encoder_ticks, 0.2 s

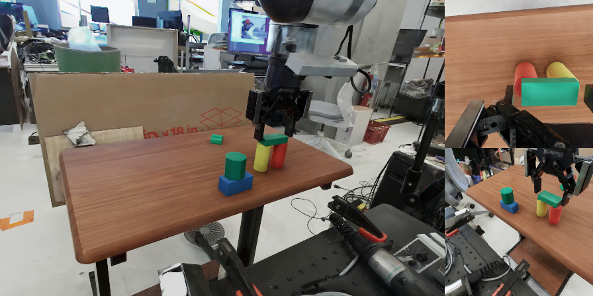R joints -14 15 6 -135 -4 150 -3, 512 -69 75, 0 0 -100, 2 100 0, 75. Camera 112 310 273, 78 -49 -40, -50 -86 9
1883,2218,2121,515,1997,3759,2013,75

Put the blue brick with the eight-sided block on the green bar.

1888,2166,2133,499,2009,3723,2011,84
